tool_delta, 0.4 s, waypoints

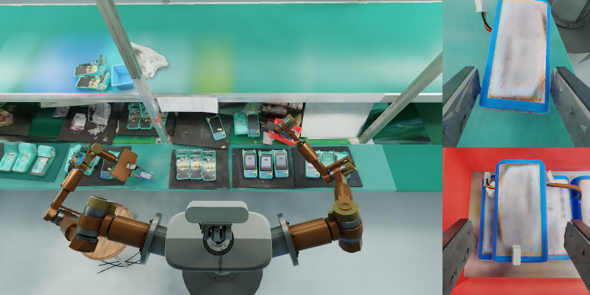R 336 1241 767, 27 82 50, 88 0 -47, 46. L -466 1269 506, 64 75 -17, -25 -1 -97, 36. Camera 1327, -1 89 46, 100 1 0

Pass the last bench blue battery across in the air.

R504500494500500499499 L511500488501500500491
